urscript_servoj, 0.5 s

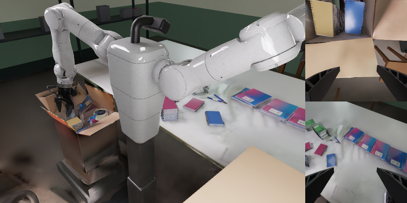R joints 88 -37 -85 -86 88 47 50, 459 -369 449, 50 31 -81, 52 -85 0, 89. L joints 52 35 35 -104 -72 18 -16, -164 536 22, -26 -4 -97, 12 -99 1, 90. Camera -534 -645 779, 58 63 -52, 74 -68 0
servoj([1.5322, -0.6437, -1.4820, -1.5089, 1.5289, 0.8230, 0.8651]) # right
rq_move(2) # right
servoj([0.9036, 0.6111, 0.6123, -1.8148, -1.2571, 0.3208, -0.2820]) # left
rq_move(0) # left

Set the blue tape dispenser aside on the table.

rq_move(0) # right
servoj([0.9524, 0.8200, 0.4418, -1.9254, -1.2339, 0.2795, -0.3927]) # left
